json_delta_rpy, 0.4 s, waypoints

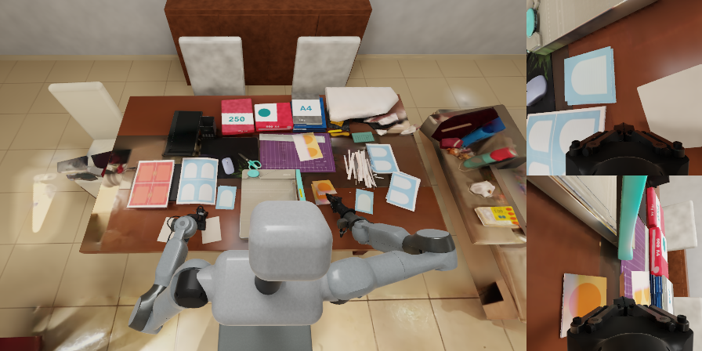R 505 -327 100, 82 36 -45, 46 6 89, 2. L 424 308 40, 57 -17 -81, -80 10 -59, 0. Camera -114 13 1398, 49 0 -87, 0 -100 0

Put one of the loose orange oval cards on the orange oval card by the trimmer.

{"right": {"position": {"x": 2.2, "y": 2.1, "z": -12.4}, "rotation": {"roll": -0.1, "pitch": -0.2, "yaw": 0.1}, "grip": 0.00}, "left": {"position": {"x": 0.6, "y": 1.4, "z": -1.0}, "rotation": {"roll": 0.1, "pitch": -0.6, "yaw": 0.2}}}
